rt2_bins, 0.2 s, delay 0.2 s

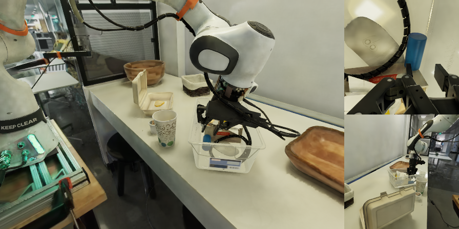R 467 -373 69, 4 39 -92, -63 72 28, 38. Camera 28 -699 410, 57 68 -46, 75 -66 -5

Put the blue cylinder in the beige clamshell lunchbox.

0 128 128 124 128 128 128 146
